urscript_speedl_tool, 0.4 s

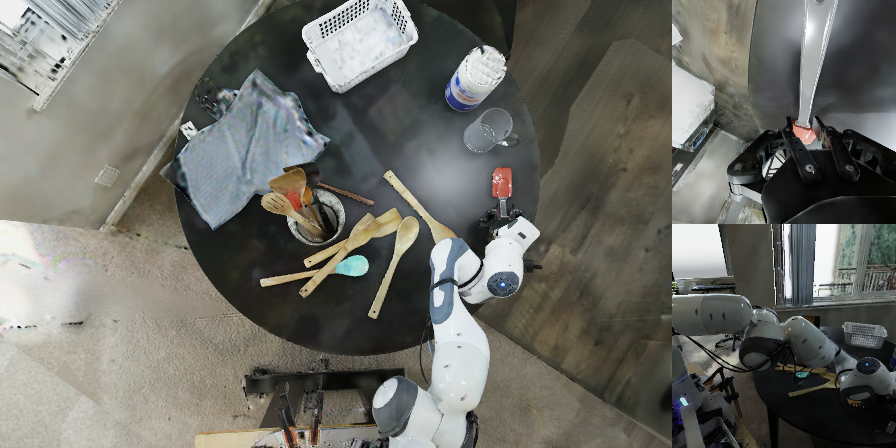R 482 1362 134, 29 77 57, -94 33 4, 35. Camera 1390, 0 100 7, 100 0 0

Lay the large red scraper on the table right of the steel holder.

speedl(in_tool([0.000, 0.000, -0.001, 0.00, 0.00, 0.00]), a=5)
rq_move(152)
